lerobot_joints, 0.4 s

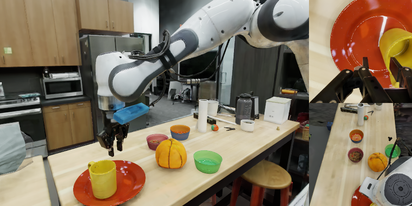R joints 31 24 10 -99 -7 124 23, 517 411 138, 2 -2 -100, -35 94 -2, 40. Camera -49 645 463, 78 -57 -24, -59 -81 -2
{"j1.pos": 30.7, "j2.pos": 23.6, "j3.pos": 9.5, "j4.pos": -99.4, "j5.pos": -7.0, "j6.pos": 124.1, "j7.pos": 22.7, "grip.pos": 45}

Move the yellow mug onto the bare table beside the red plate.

{"j1.pos": 31.1, "j2.pos": 25.1, "j3.pos": 10.1, "j4.pos": -96.9, "j5.pos": -5.8, "j6.pos": 122.7, "j7.pos": 23.2, "grip.pos": 45}
